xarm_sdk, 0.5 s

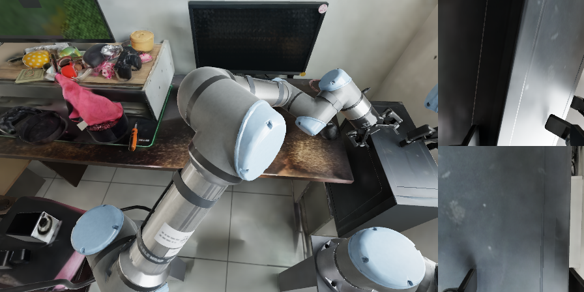R 376 -586 106, 11 30 -95, 3 -95 -30, 88. L 385 -487 125, -17 -74 -65, 20 -67 71, 88. Camera -111 -1 748, 57 9 -82, 10 -99 -4
right.set_servo_cartesian([376.3, -585.8, 105.8, -162.3, -6.2, -0.3])
right.set_gripper_position(850)
left.set_servo_cartesian([385.2, -487.3, 124.7, 132.4, 15.3, 0.4])
left.set_gripper_position(850)

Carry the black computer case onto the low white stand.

right.set_servo_cartesian([377.8, -581.1, 98.8, -161.7, -6.4, -0.2])
left.set_servo_cartesian([381.8, -491.3, 123.7, 131.4, 14.9, -0.4])
